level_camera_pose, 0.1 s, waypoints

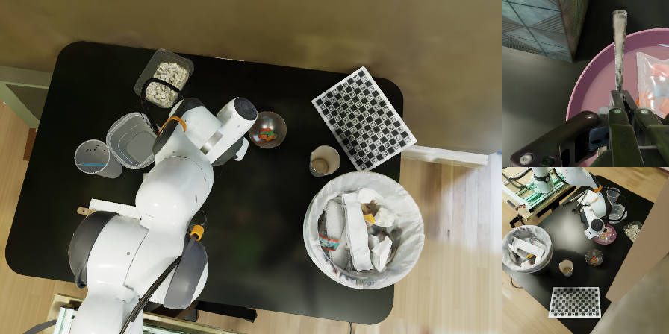R -177 1156 284, -47 87 -16, -32 0 95, 5. Camera 1188, 0 98 22, 100 0 0
R456789321453587484468500595005

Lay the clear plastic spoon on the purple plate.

R456789321453587484468500595000
